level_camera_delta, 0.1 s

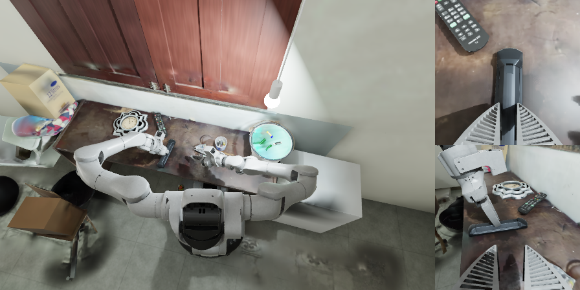R -128 1264 639, -75 50 44, 51 0 86, 39. L -331 1363 702, 9 95 31, 96 0 -28, 22. Camera 1403, 1 87 49, 100 -1 0

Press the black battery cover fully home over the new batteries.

R500500500500500500501 L500500499500500500518
